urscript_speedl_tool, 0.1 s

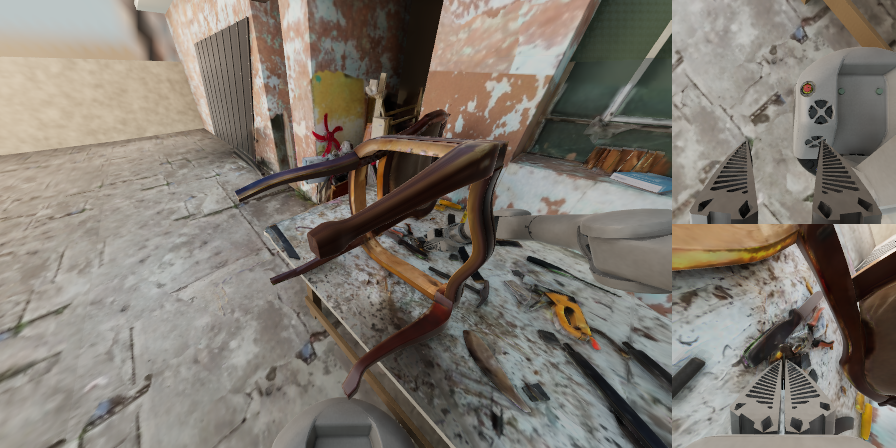R 411 628 696, -16 80 58, 5 -58 82, 3. L -305 895 -56, 0 100 9, 100 0 0, 119. Base. Camera 653, 0 58 81, 100 0 0

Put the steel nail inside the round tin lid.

speedl(in_tool([0.020, 0.020, 0.001, -0.02, 0.04, 0.02]), a=5) # right
rq_move(222) # right
speedl(in_tool([0.000, 0.000, 0.000, 0.00, 0.00, 0.00]), a=5) # left
rq_move(3) # left
set_base([0.000, 0.000, 0.00])
